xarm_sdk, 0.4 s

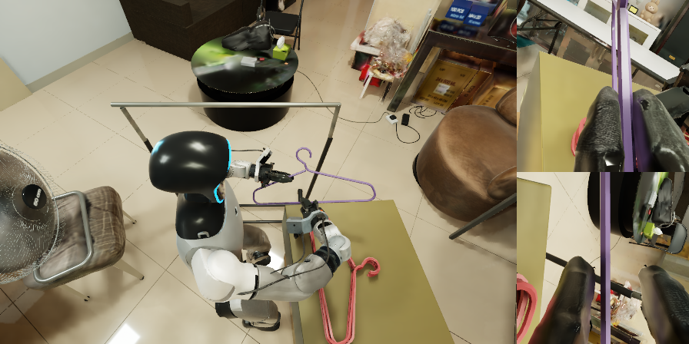R 275 98 854, -12 86 -50, -14 49 86, 27. L 238 170 906, 91 -41 4, -38 -80 47, 7. Camera 73 -269 1584, 8 58 -81, 99 -14 0
right.set_servo_cartesian([275.3, 97.9, 854.2, 120.2, 3.6, -170.1])
right.set_gripper_position(289)
left.set_servo_cartesian([237.8, 170.1, 906.0, 84.9, -62.0, 70.1])
left.set_gripper_position(77)

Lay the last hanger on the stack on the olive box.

right.set_servo_cartesian([279.8, 104.1, 846.0, 120.9, 3.8, -170.1])
right.set_gripper_position(192)
left.set_servo_cartesian([237.7, 169.9, 905.9, 84.9, -62.0, 70.2])
left.set_gripper_position(0)
